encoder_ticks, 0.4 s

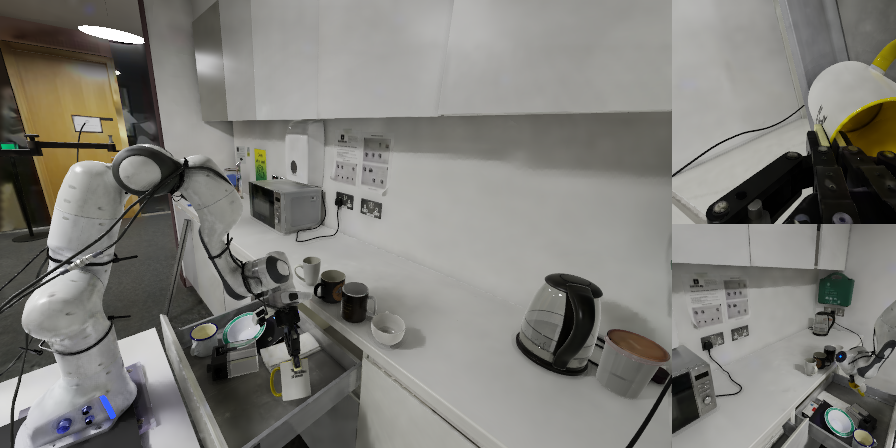R joints -11 19 -5 -134 -63 131 56, 422 -268 -64, -21 -67 -72, 24 67 -70, 5. Camera 74 -788 571, 64 70 -31, 74 -67 4
1919,2269,1986,527,1326,3542,2685,5

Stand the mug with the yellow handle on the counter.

1896,2100,1990,468,1462,3538,2498,0
